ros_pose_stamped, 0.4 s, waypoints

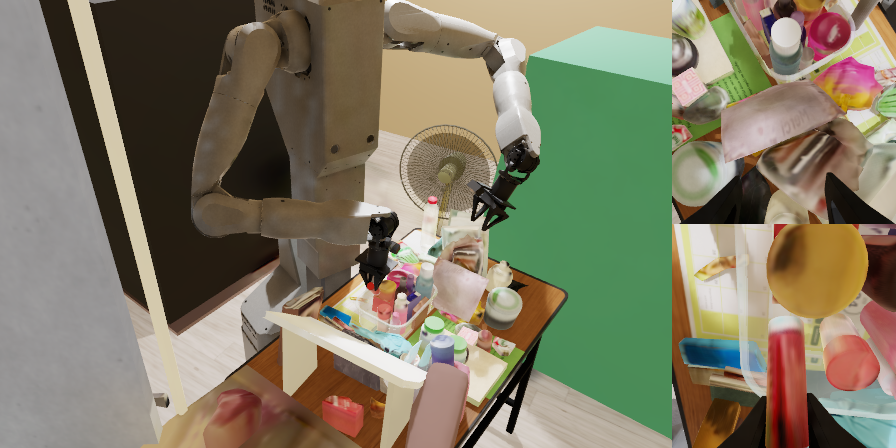R 333 -57 136, -4 -9 -100, 91 40 -7, 22. L 410 256 283, -10 -49 -86, -98 20 0, 49. Base. Camera 1284 -785 1165, -70 44 -57, 54 84 0
right_pose: {position: {x: 0.3331, y: -0.0568, z: 0.1359}, orientation: {x: 0.546, y: 0.836, z: -0.047, w: 0.008}}
right_gripper: {position: 0.0224}
left_pose: {position: {x: 0.4102, y: 0.2560, z: 0.2831}, orientation: {x: 0.611, y: -0.747, z: 0.165, w: 0.201}}
left_gripper: {position: 0.0487}
base: {forward: 0.0000, left: 0.0000, turn_left: 0.000}

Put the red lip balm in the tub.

right_pose: {position: {x: 0.3372, y: -0.0601, z: 0.1266}, orientation: {x: 0.545, y: 0.837, z: -0.044, w: 0.014}}
right_gripper: {position: 0.0118}
left_pose: {position: {x: 0.4101, y: 0.2558, z: 0.2830}, orientation: {x: 0.611, y: -0.747, z: 0.165, w: 0.201}}
left_gripper: {position: 0.0485}
base: {forward: -0.0001, left: 0.0000, turn_left: 0.000}
